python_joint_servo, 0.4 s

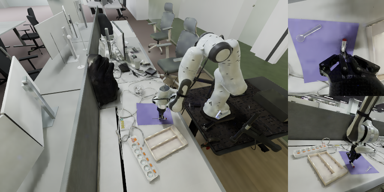R joints -6 27 -2 -144 13 172 -11, 440 -82 25, 0 0 -100, 20 98 0, 13. Camera 746 550 931, -18 -71 -68, -97 25 -1
arm.servo_j([-0.107, 0.466, -0.032, -2.512, 0.235, 2.994, -0.187])
arm.gripper.move(0.013)

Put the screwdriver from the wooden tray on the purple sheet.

arm.servo_j([-0.104, 0.458, -0.035, -2.516, 0.233, 2.989, -0.191])
arm.gripper.move(0.000)
